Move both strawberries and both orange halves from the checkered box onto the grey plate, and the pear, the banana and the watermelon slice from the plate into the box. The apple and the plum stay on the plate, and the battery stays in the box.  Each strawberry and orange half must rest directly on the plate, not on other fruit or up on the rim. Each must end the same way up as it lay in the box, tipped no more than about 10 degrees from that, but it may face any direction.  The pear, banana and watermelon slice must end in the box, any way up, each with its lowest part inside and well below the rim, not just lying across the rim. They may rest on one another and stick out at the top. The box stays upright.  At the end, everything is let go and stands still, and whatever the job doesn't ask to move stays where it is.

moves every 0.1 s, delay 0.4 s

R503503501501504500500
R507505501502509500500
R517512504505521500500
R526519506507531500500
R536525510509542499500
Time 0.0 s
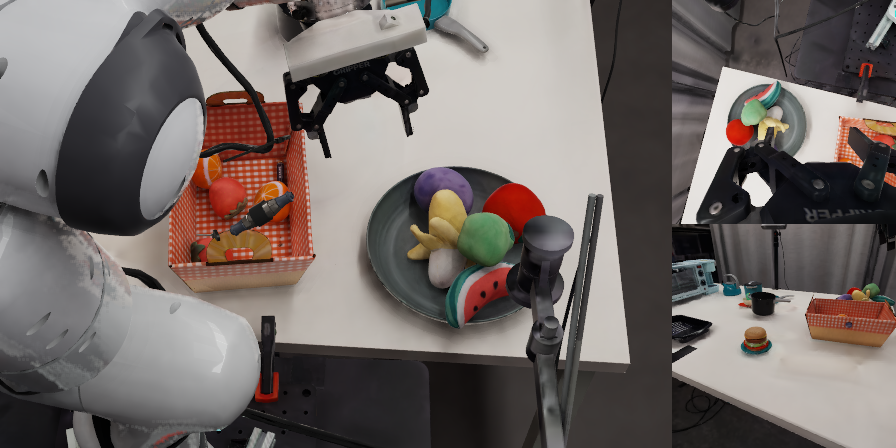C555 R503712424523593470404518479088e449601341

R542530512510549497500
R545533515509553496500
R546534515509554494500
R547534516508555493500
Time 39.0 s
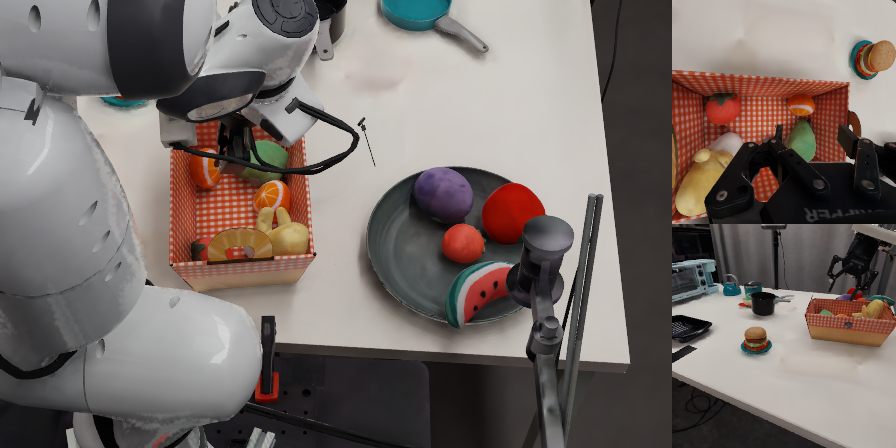C555 R455744455471591530490466594069e448602361

R500499502
hold
hold
hold
hold
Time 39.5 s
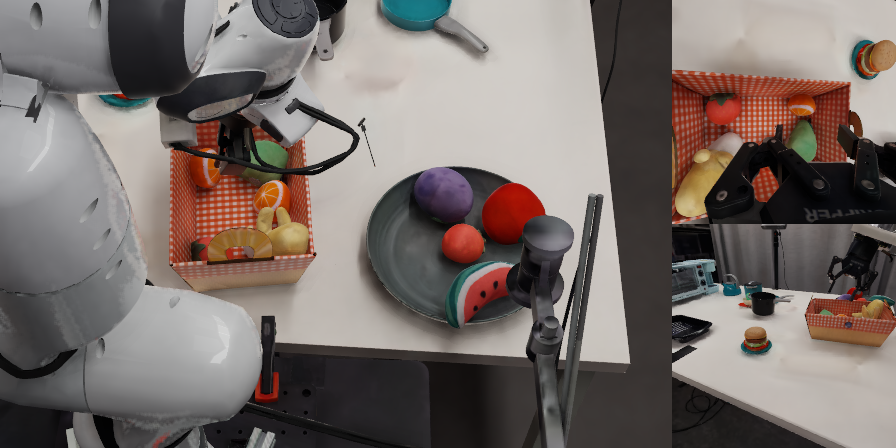C555 R455745455471591529490467594069e448602362

hold
R498506502
R497511504
R492525510
R489537516
R488547519
R488552521
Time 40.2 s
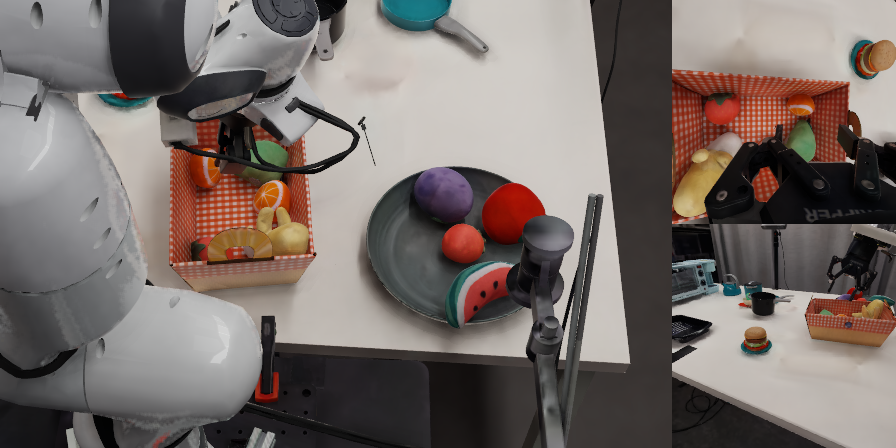C555 R455745455471591529490467594069e448602363

R490550520
R491546520
R493538517
R495532514
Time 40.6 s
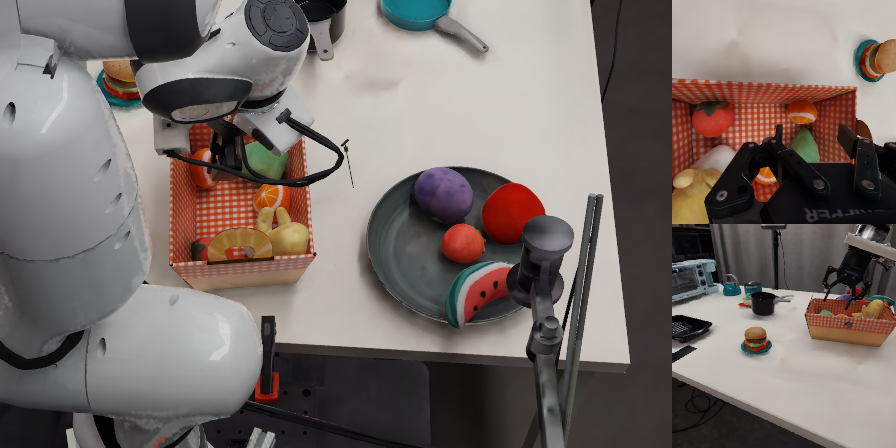C555 R452753458470591529491467594068e448605373

R497524511
R498518508502500498500
R499511506502500498500
R500505504502500498500
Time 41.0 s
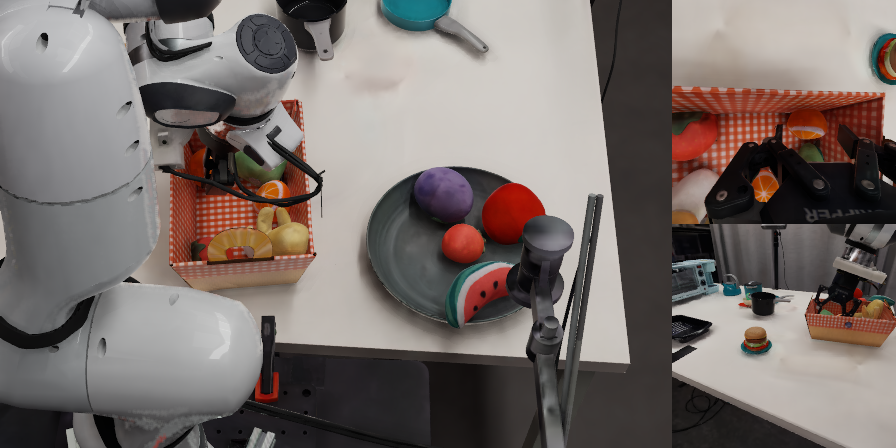C555 R448766462470591528491468594068e448612387

R500502502
hold
R501499501502499498460
R501499501502499498460
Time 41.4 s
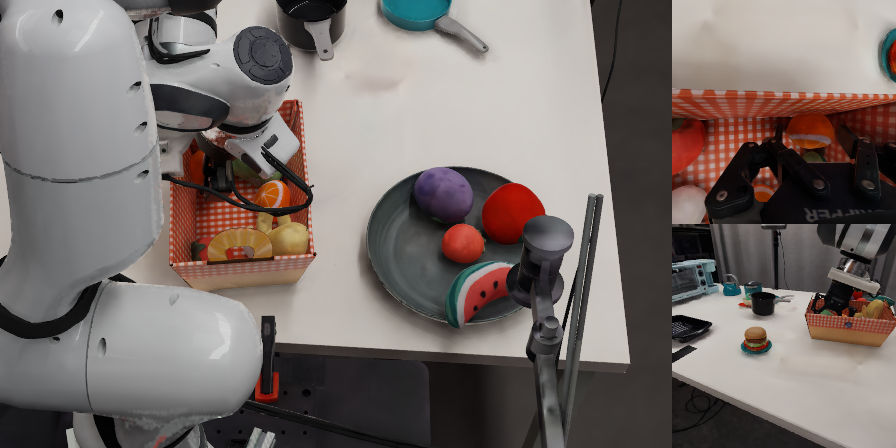C555 R447771464470591528491468594068e449616393

R501499500502500499460
R501499499501500499460
R501498498500500500460
R501498498500500500460
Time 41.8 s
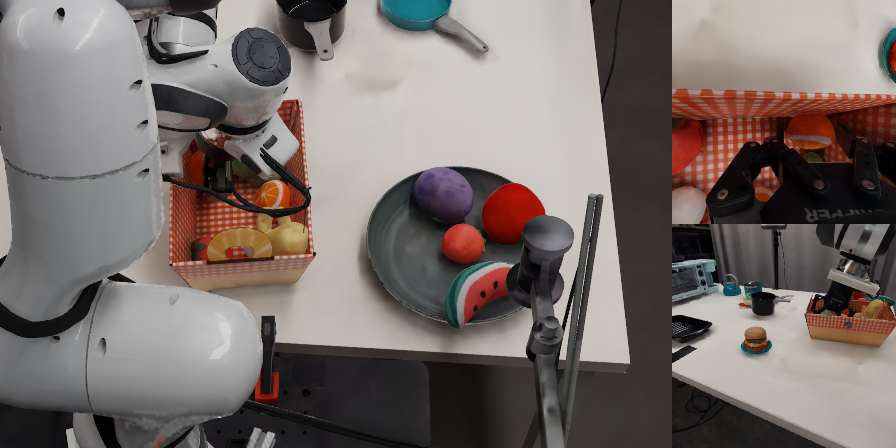C555 R447771465471591529490467594056e448616394

R501490496500500500460
R501483494500500500460
R501466489
R500451483
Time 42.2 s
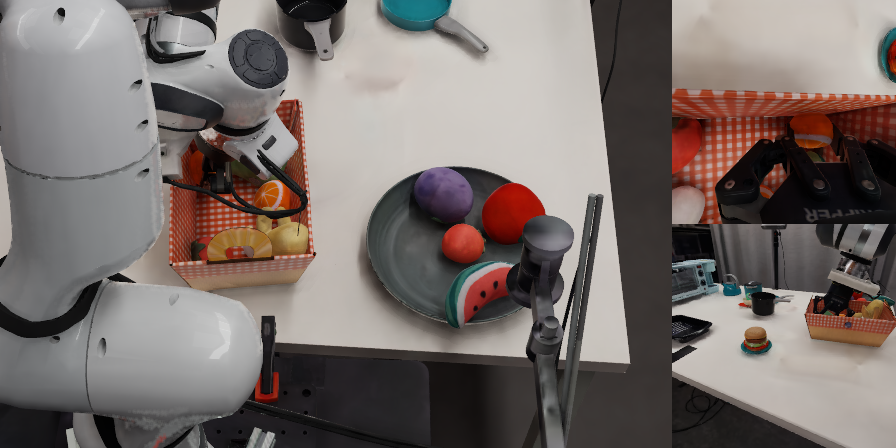C555 R447771465472591530490466594045e448616393

R503434476
R505423470
R523428463500500502490
R537438457499499503490
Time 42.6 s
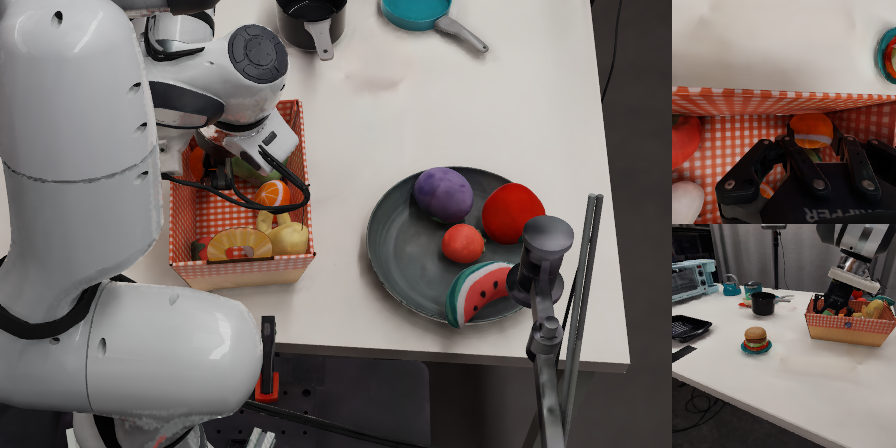C555 R448769465472591530489466593045e448614391

R558459453498499504490
R573476453498499504490
R580489455497498504490
R581496459497497504490
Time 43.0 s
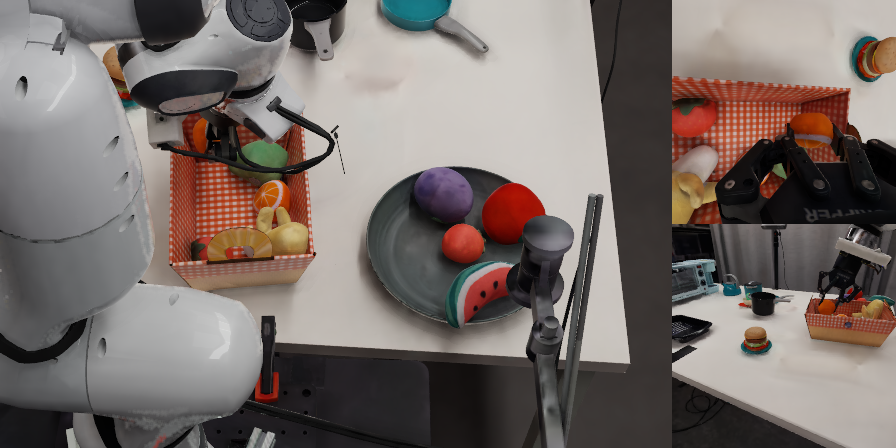C555 R454749462475592531487465593045e448605372

R580499463498496504490
R580499468498495503490
R580502471498495503490
R580505472497495503490
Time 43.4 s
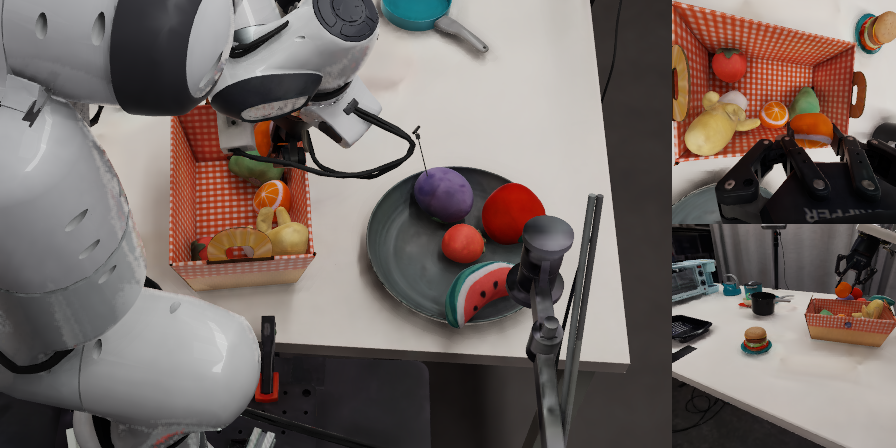C555 R476743452474591531487465593045e452602361

R569513476496495503490
R558519479496495503490
R536524486496496503490
R519525490496496503490
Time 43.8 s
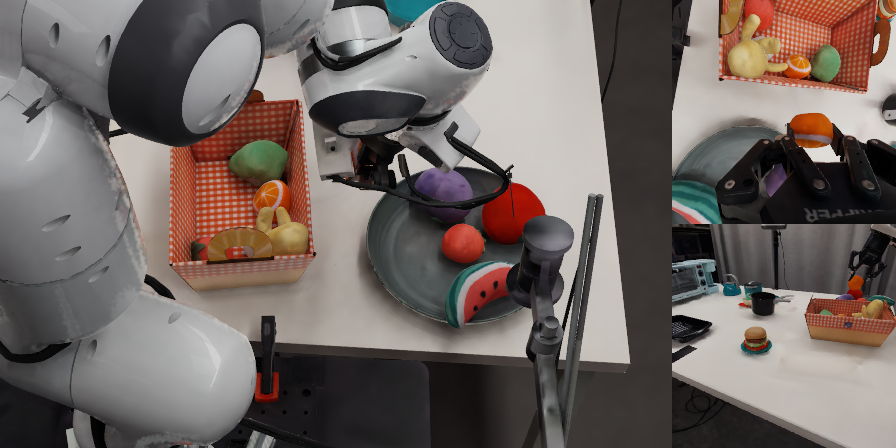C555 R501741444473591532485463592045e458603361

R506518494497497504490
R500510496498498504490
R498503497499499504490
R497499497499500504490
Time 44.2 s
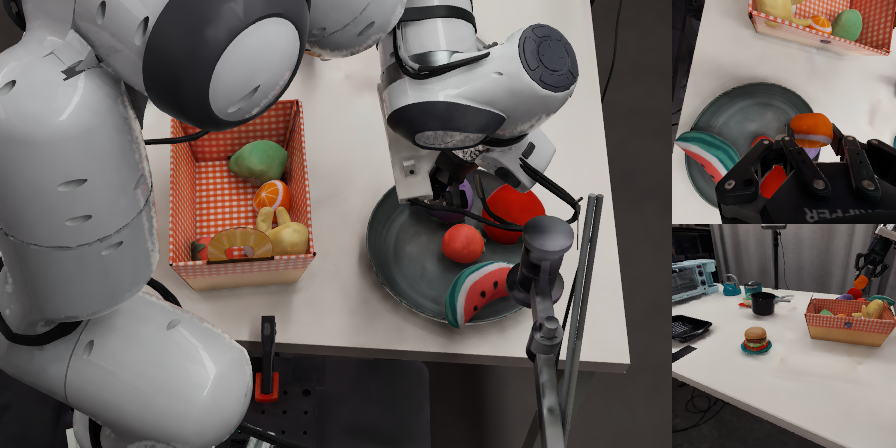C555 R520746439473592529482465592045e465606369

R496498496500500504490
R495498496499500504490
R497499495499500503490
R499499496
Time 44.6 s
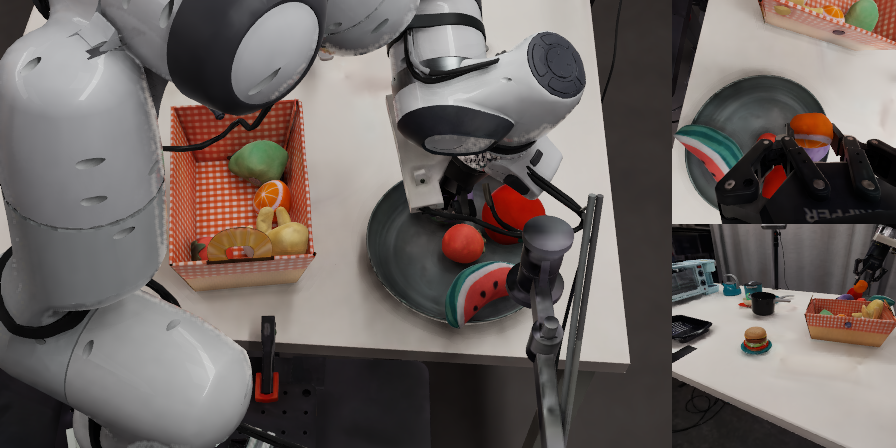C555 R521749439472592528480466592045e467608373

R500499496
R500499497
hold
hold
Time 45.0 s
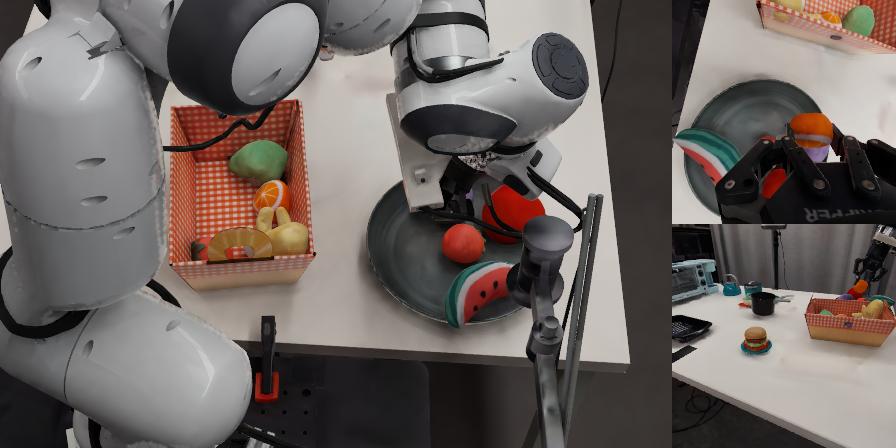C555 R519749438470591528481466592045e468608373

hold
hold
hold
hold
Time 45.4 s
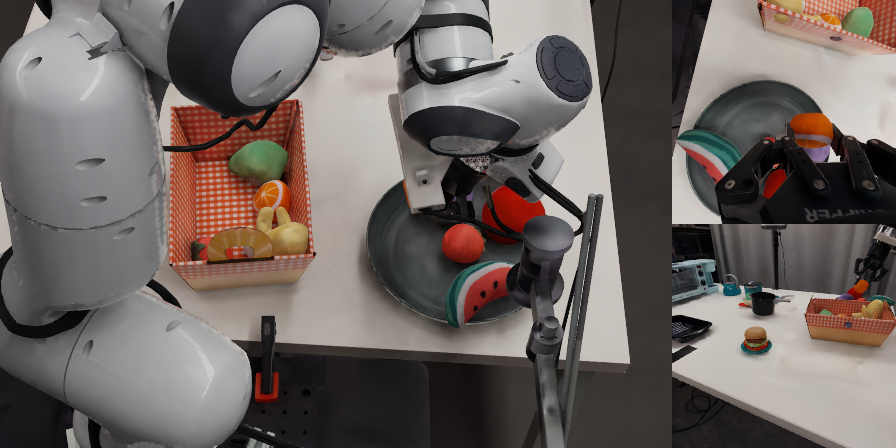C555 R520749438469591528482466592045e468608372

hold
R499506501
R499512502
R498527504
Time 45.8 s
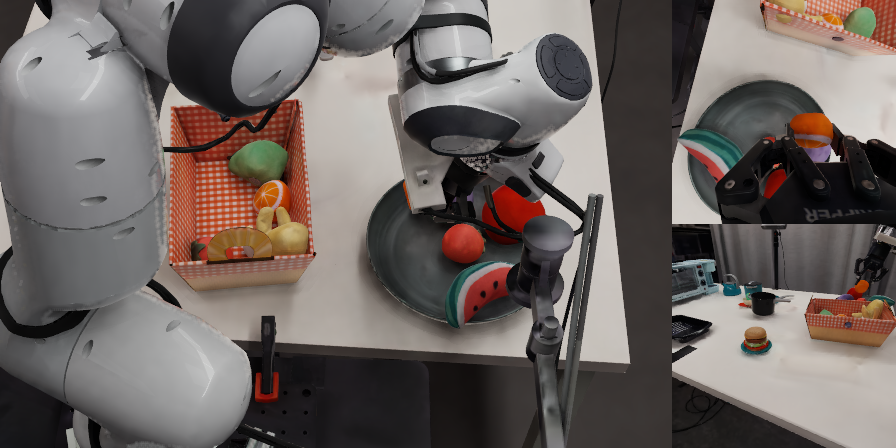C555 R520749438469591527481467592045e468608373

R498542506
R498550508
R501554508
R502549507
R504542506
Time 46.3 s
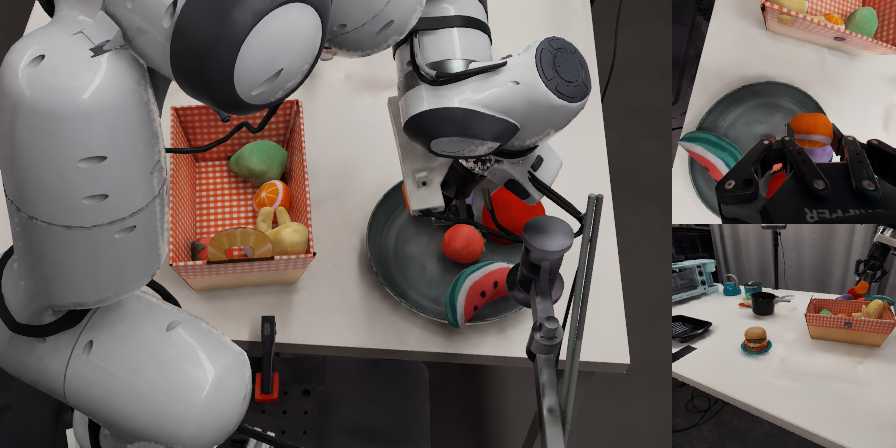C555 R518752438468591527482467593045e469609375

R505533505
R505526505
R505518504502500498490
R505512504502500498490
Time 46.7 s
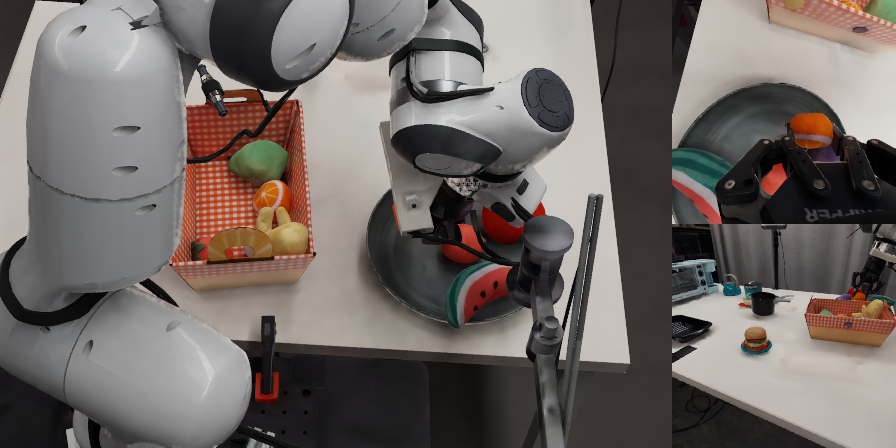C555 R517765438467591525482468593045e472614383

R505509503502500498490
R504507503502500498490
R503506502502500498519
R502506502502500498519
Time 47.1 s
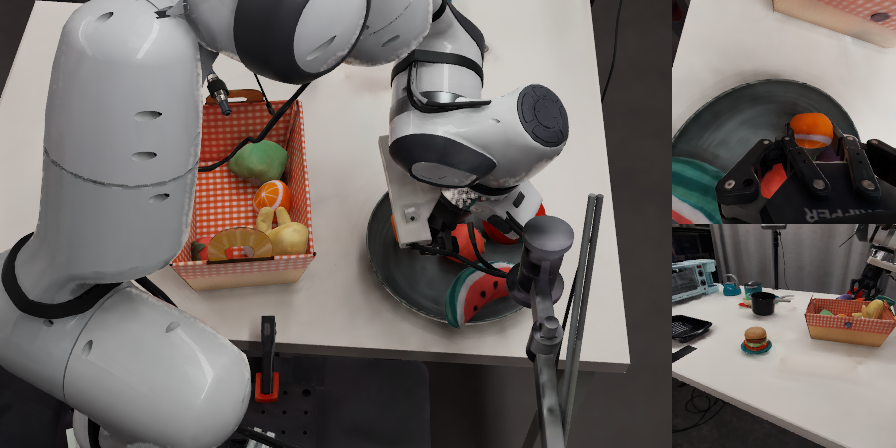C555 R517769439467591525482468593045e475617387

R502505500502500498519
R501503499501500498513
R502495498
R503488496
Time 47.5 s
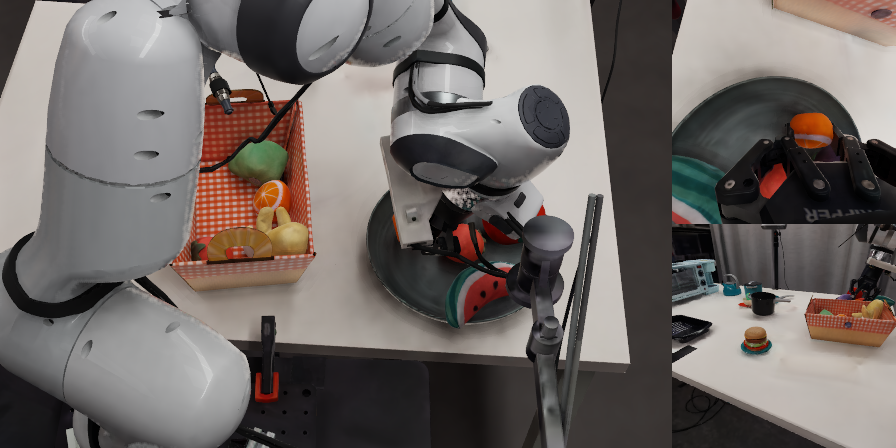C555 R517769439468591526482467593048e475618387

R506472493
R509457490
R507446487
R500440486499501500500
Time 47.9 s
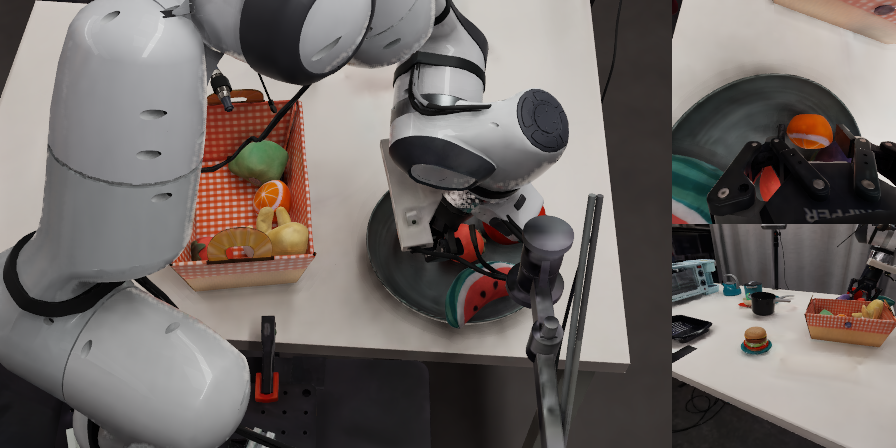C555 R518770439468591527482467592064e475618387

R477446487493502498500
R456454489488503495500
R428468495482503492506
R412479499479504489506
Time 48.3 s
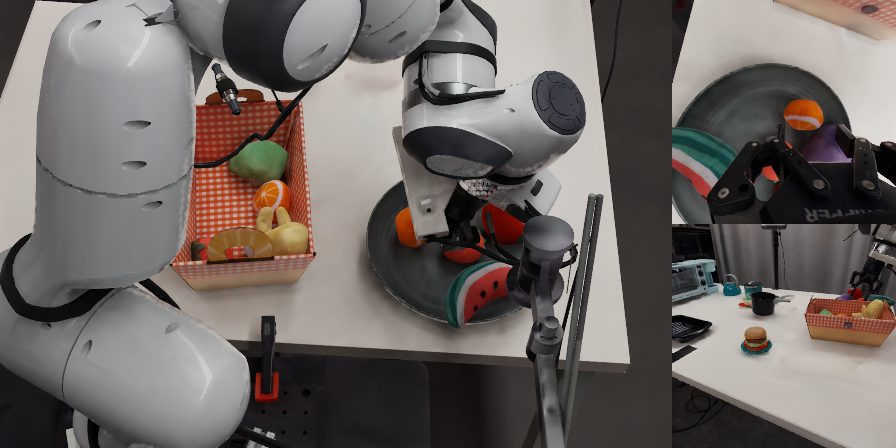C555 R523761439470592527480467592064e473614382

R405487501477504486505
R404492501477504485500
R408493500477505485500
R412494499477505486500
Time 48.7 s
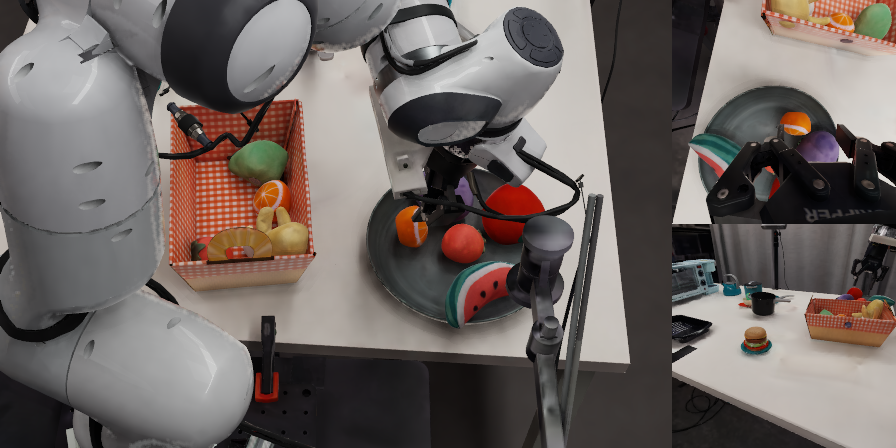C555 R510749438477597512480484597070e463606371

R417494497476505487500
R423493498475505488500
R436493501478504489500
R447496503480504490500
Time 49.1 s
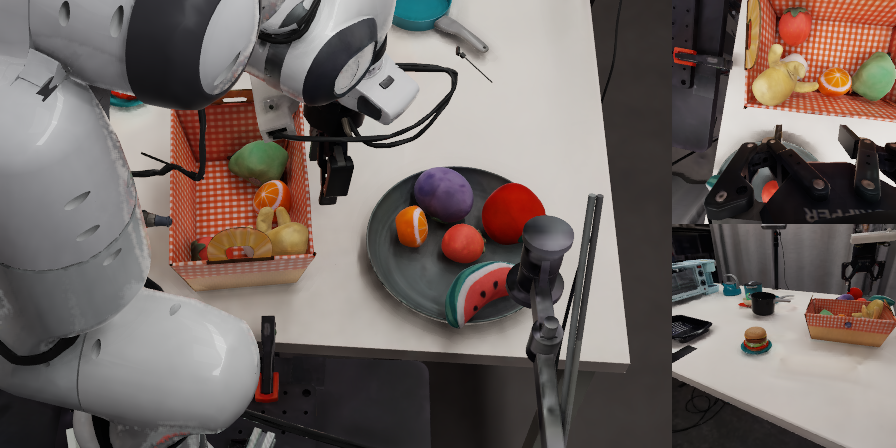C555 R485747440489599491482507598070e455604366

R465500503484503492500
R478502502488502494500
R491502501492501495500
R499501500494501496500
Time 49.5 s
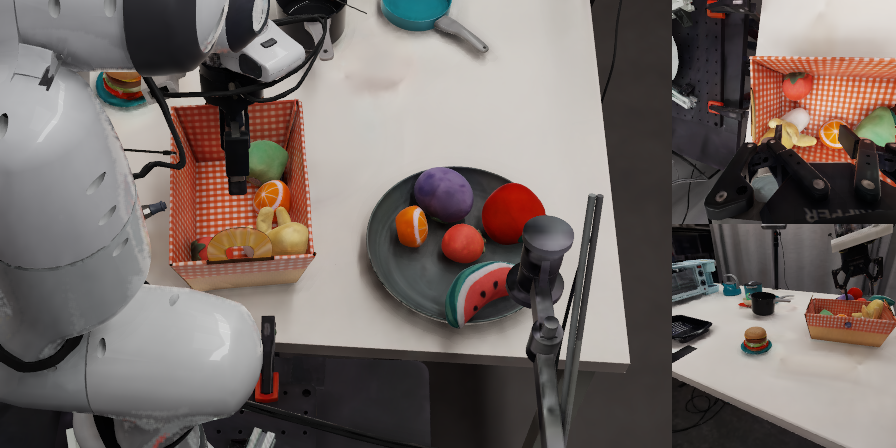C555 R460745439499595470487530595070e449604369

R502499498496500497500
R502498498497500497500
R502498497497500497500
R502498496497500497500
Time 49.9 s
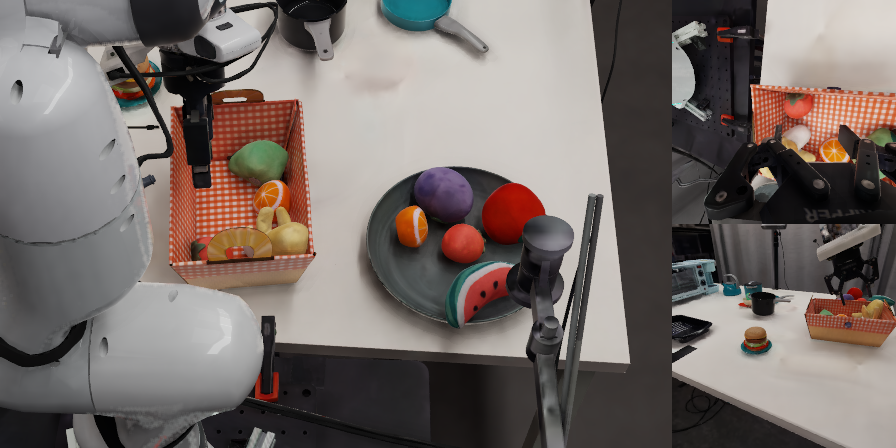C555 R451746440502592461490539591070e447606375

R501499497
R500500499
hold
hold
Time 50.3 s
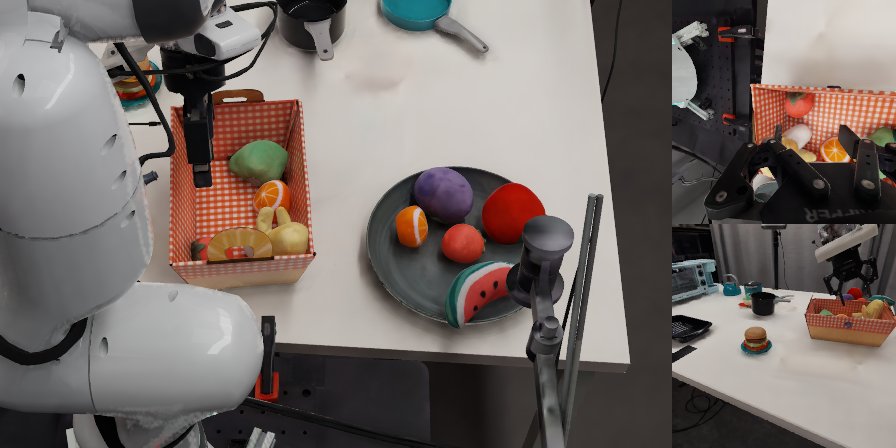C555 R452745440503591459491541591070e447606377

hold
hold
hold
hold
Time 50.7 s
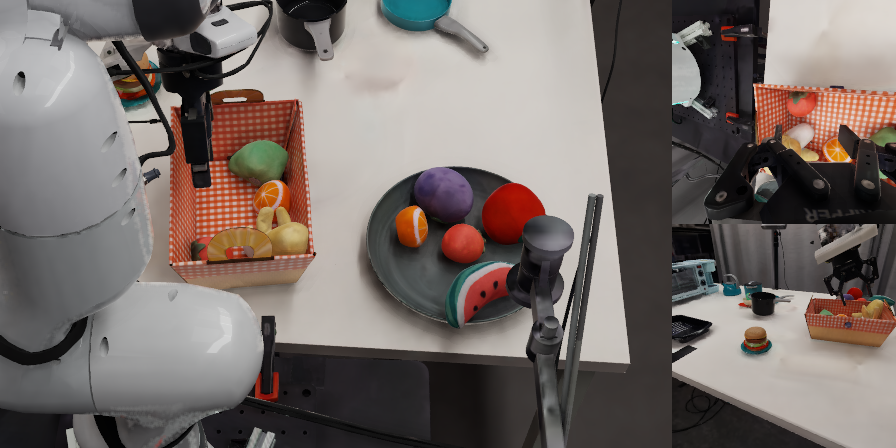C555 R452745440504590457492543590070e447607377

hold
hold
R499505497
R500510495
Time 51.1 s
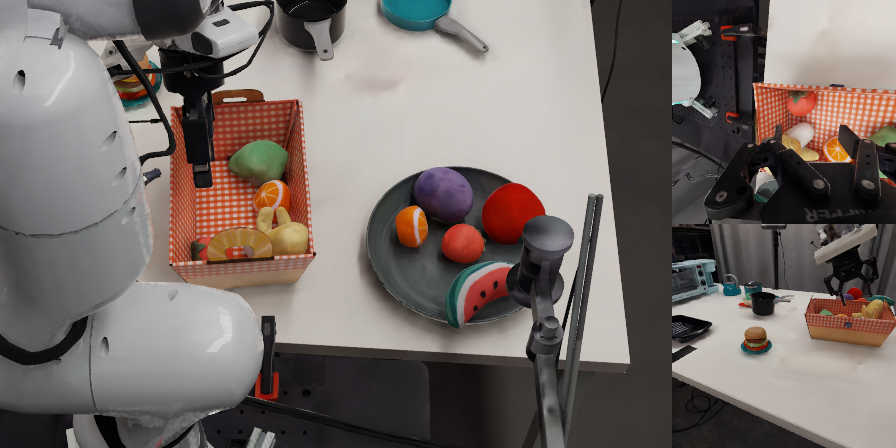C555 R452745440504590457492543590070e447607377

R501525489
R501539483
R502549480
R502552478
R502548480
R502542482
R501534485
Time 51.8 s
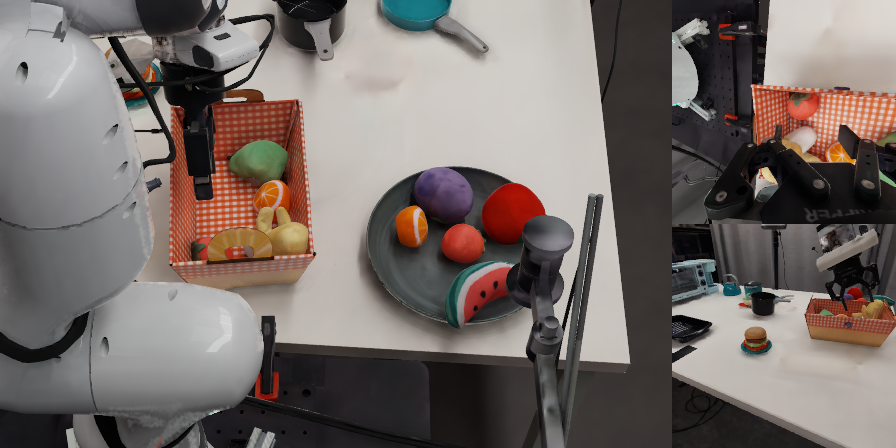C555 R452753437504590456492544589070e447608381

R501527488
R501521490503500500500
R501516492503500500500
R500511494
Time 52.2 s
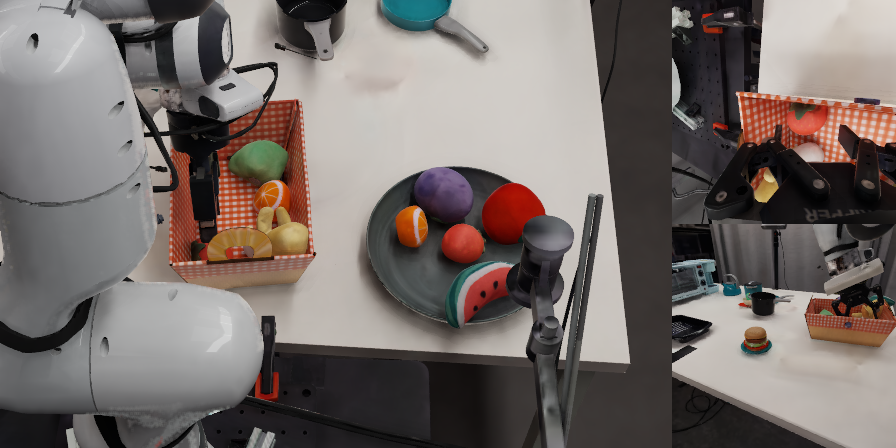C555 R453766431504589456492545589070e447612387

R500506496
R500503498
R500502498
R500502498503501500460
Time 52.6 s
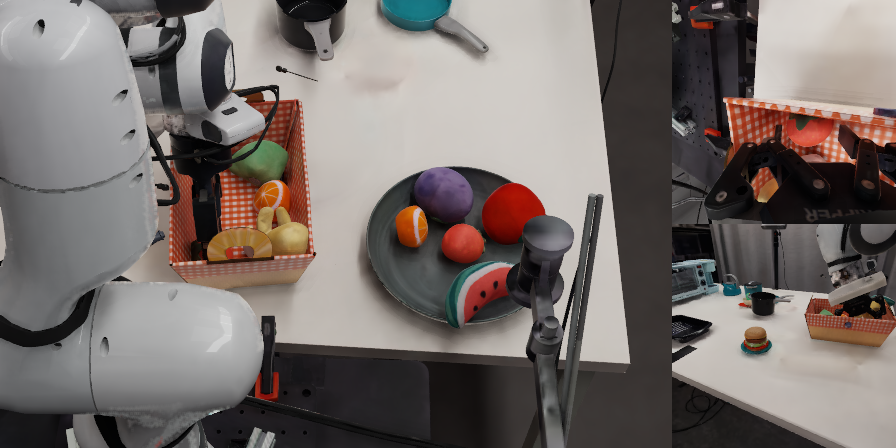C555 R453771428504590456491544589070e447614390

R500501498503501500460
R500500498502501500460
R500498498501500500460
R500497498501500500460
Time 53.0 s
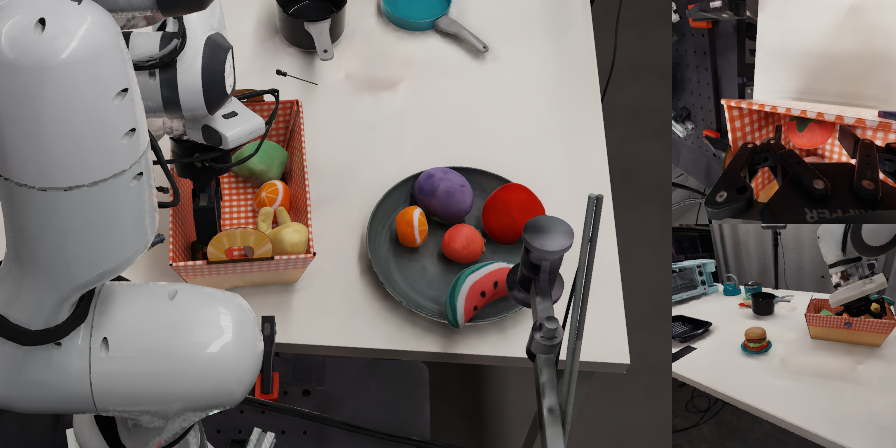C555 R453772428504590456491544589069e447614391

R500496498501500500460
R500489502501500500460
R500481506
R499466513
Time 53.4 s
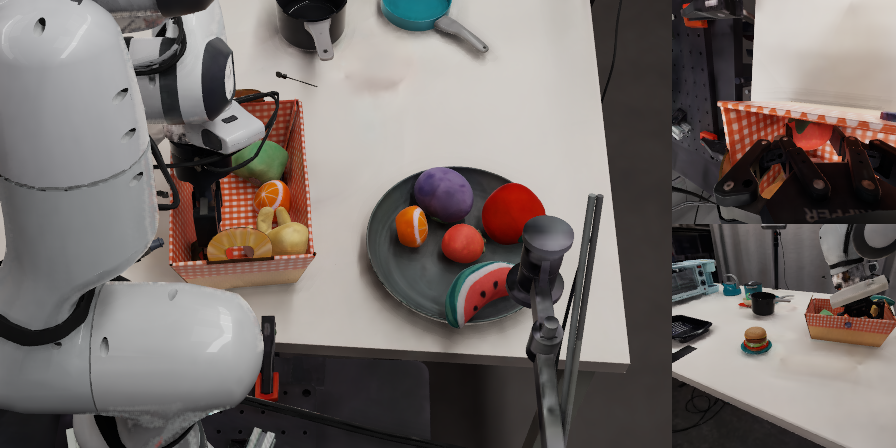C555 R453772428504590457492543590048e447614390

R499453518
R499436526
R499424532
R512427526499493501490
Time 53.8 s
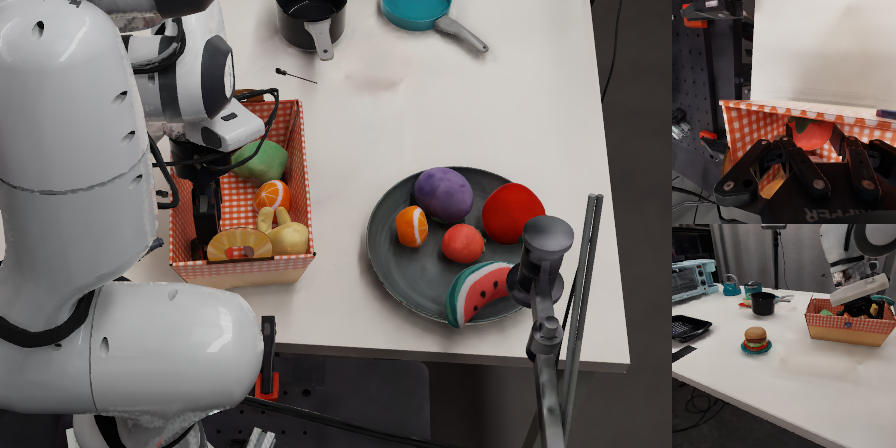C555 R453771429504591459492541591048e447613389

R525435519499487501490
R549455502500477502490
R570472490500470502490
R583486479500465503490
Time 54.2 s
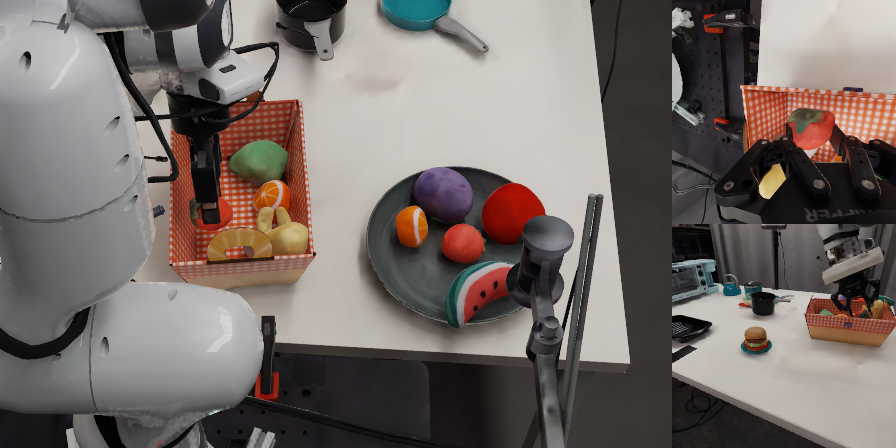C555 R454755436505591459492541591048e447608380

R588494473500463503490
R586498472501462504490
R584498472501461504490
R581499474501461504490
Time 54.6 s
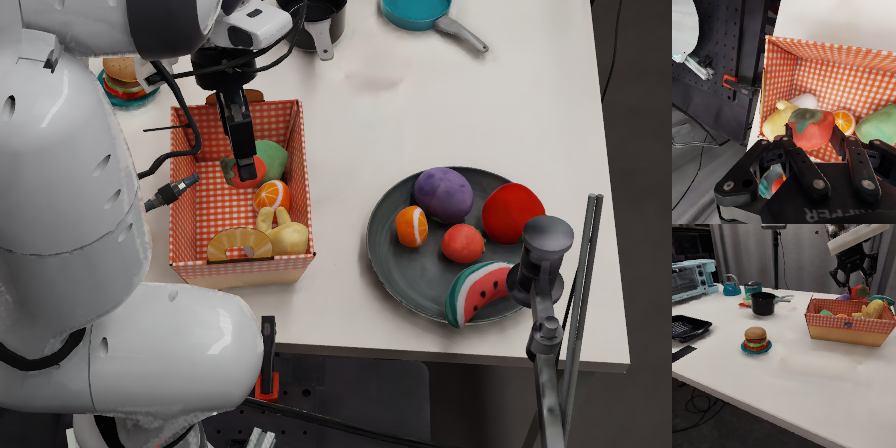C555 R472741438516592463469540586048e449604370

R580501475502462504490
R566510479501468504490
R554519482501474504490
R533522490500482503490
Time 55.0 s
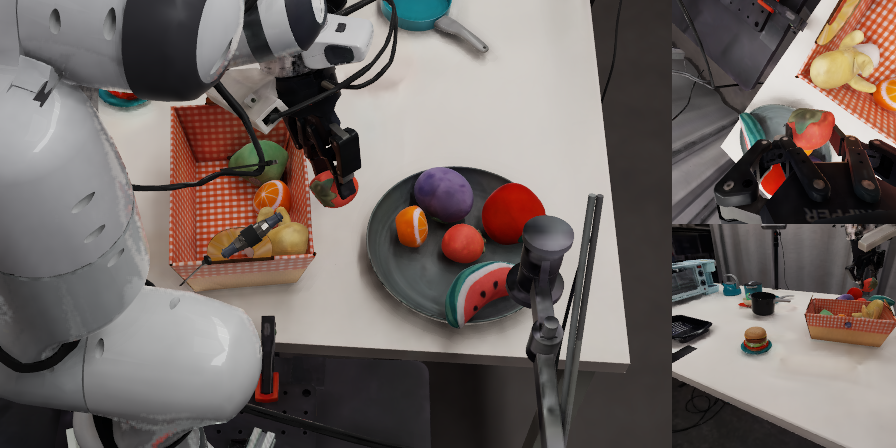C555 R497741432526592471442539572048e453603364

R519523496499489502490
R509517501498493501490
R506511504498495500490
R506505504499497500490
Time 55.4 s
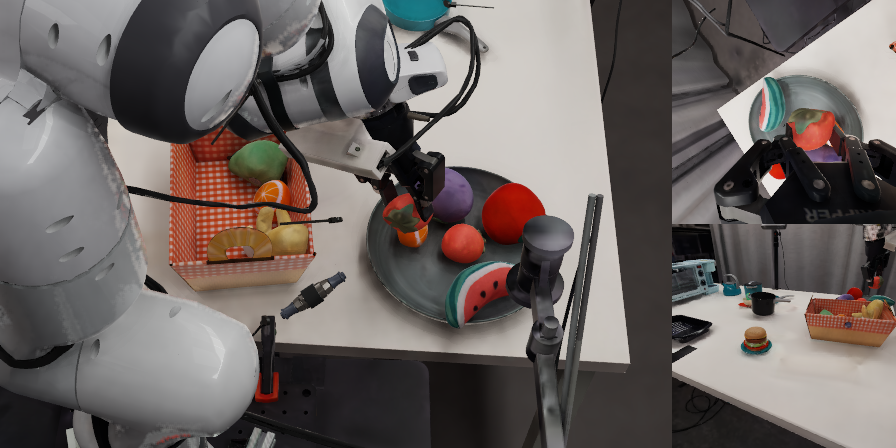C555 R518745424530594483421535551048e457603361

R507502504
R507500504
R507500504
R507500503
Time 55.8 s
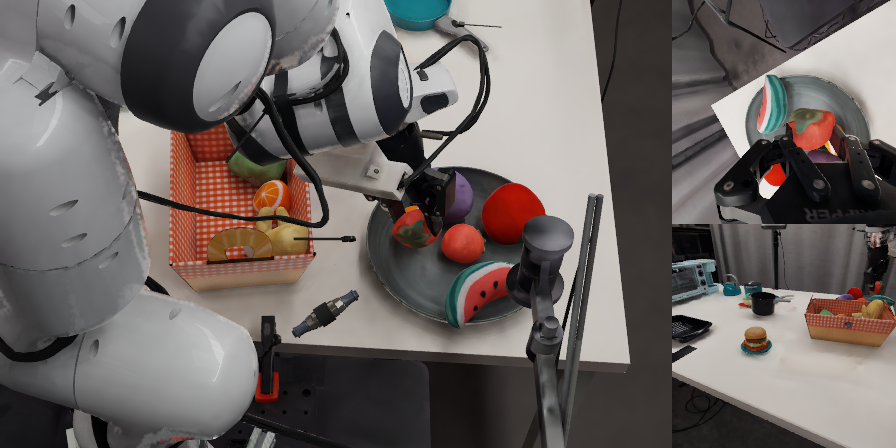C555 R519749424530594483419535547048e459603364

R506501502
R504501501
R502501501
hold
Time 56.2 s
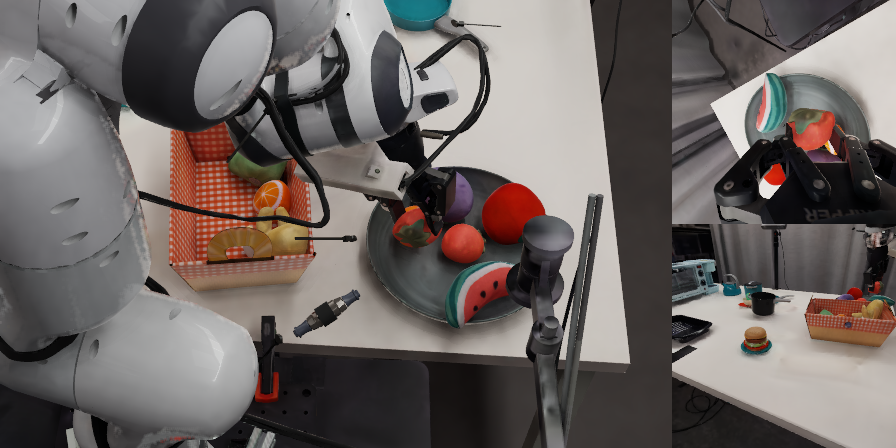C555 R519749424530594483419535547048e459604364

hold
hold
hold
hold
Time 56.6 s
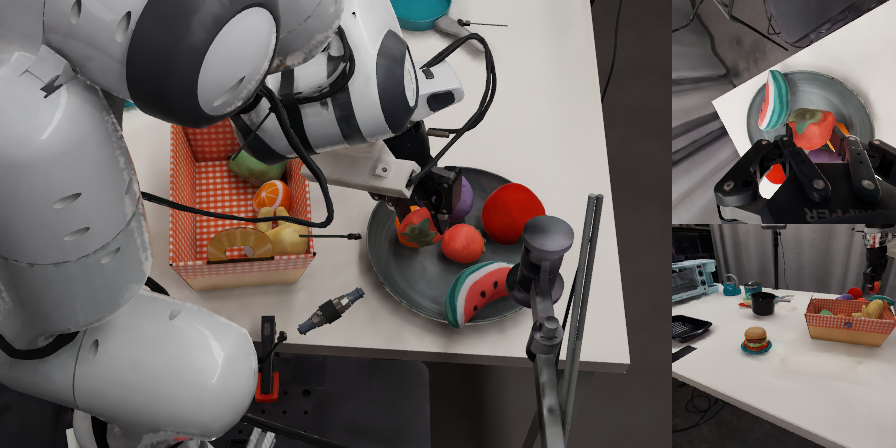C555 R521749425531594483418535546048e459604365

hold
R500506499
R500513499
R502529499499502500490
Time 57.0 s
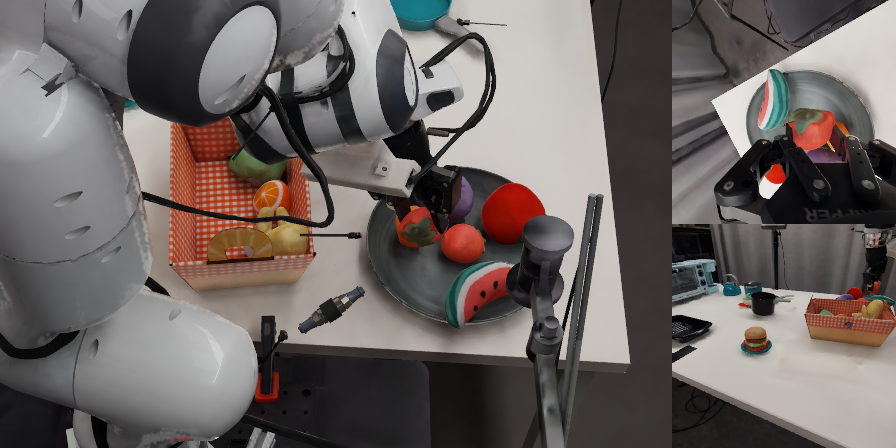C555 R521749425531594483418535546048e460604366

R503543498499503499490
R505549498499504499490
R507550498499504498490
R508543499499503498490
R509536499
R508526500
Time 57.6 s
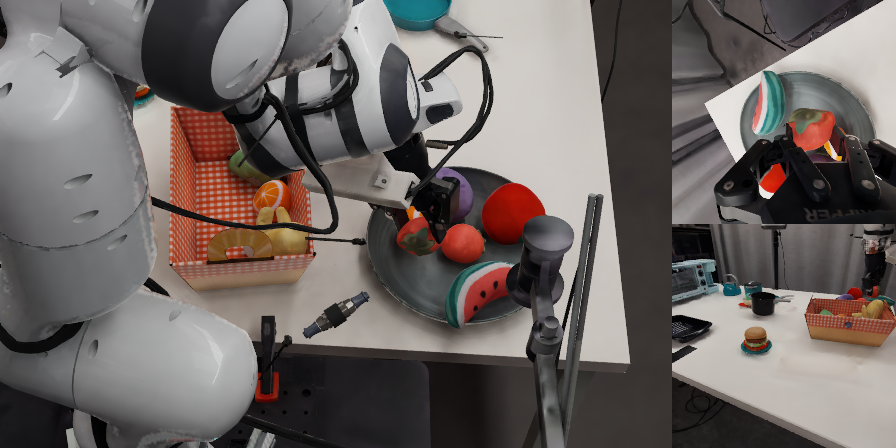C555 R520755424530594483418534546048e462606371

R507520500
R505511500
R504506500
R504501501
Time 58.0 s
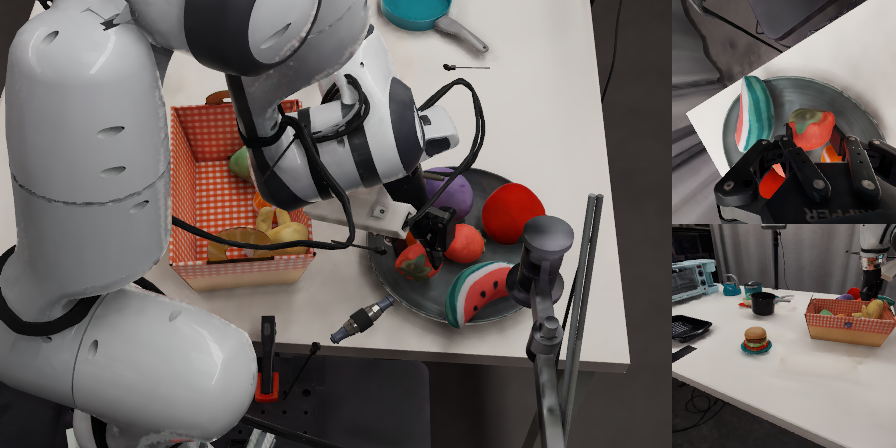C555 R521768424529594482419535547048e466612382

R503500500
R503499500500501498515
R502499499500501498516
R501498499500501499516
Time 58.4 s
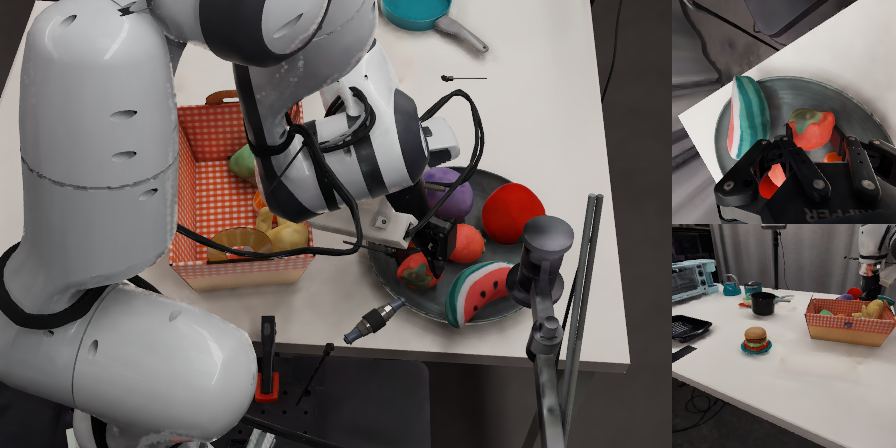C555 R522772424529594481419535547048e467614387

R500498500500501499510
R497490501
R496483502
R492465504
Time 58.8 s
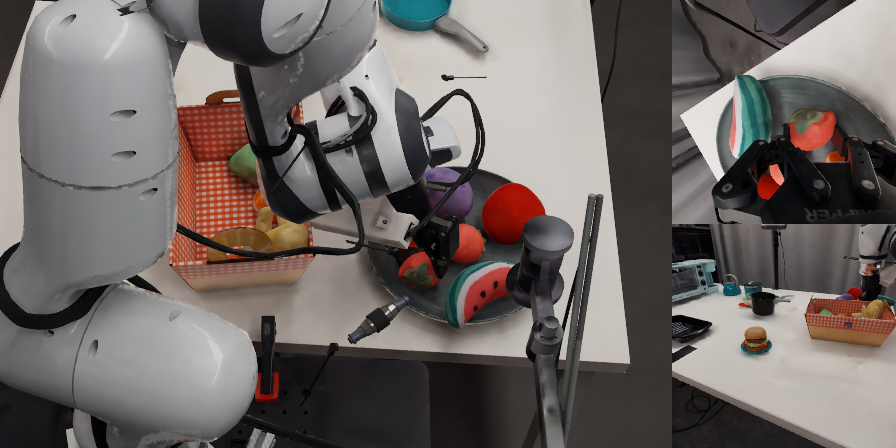C555 R522772423530593481420536548062e467614387

R488449504
R488438502499503502500
R488434498499504504500
R507443487500514510509
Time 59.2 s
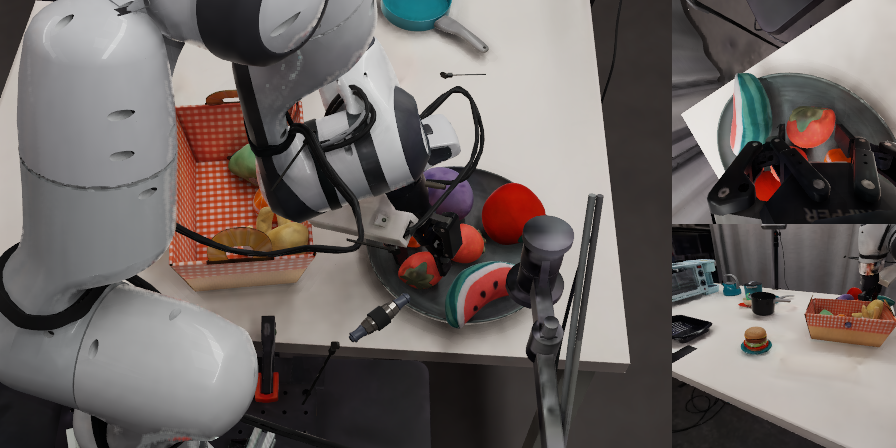C555 R522771424531593482420536548063e466614385

R525455478501523516509
R539471474502527519507
R549483476503527519500
R539492482503521515500
